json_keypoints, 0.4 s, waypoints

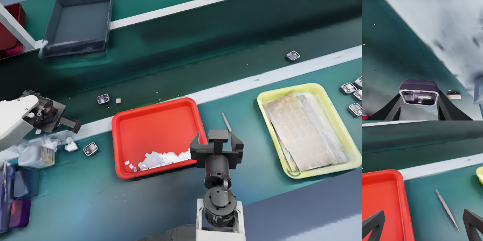R 443 -240 129, 92 2 -38, 3 -100 2, 89. L 513 339 38, 19 41 -89, -96 27 -8, 37. Camera 227 -199 677, 43 10 -90, 7 -99 -7
{"right": {"points": [332.1, -242.1, 174.7, 441.6, -185.7, 127.9, 444.4, -294.7, 130.0]}, "left": {"points": [490.2, 289.2, 145.0, 486.0, 346.6, 35.8, 540.9, 330.9, 40.5]}}

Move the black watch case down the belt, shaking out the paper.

{"right": {"points": [332.1, -242.1, 174.9, 441.7, -185.7, 128.1, 444.4, -294.6, 130.2]}, "left": {"points": [491.9, 286.9, 153.1, 491.6, 339.5, 42.7, 537.2, 326.9, 46.7]}}
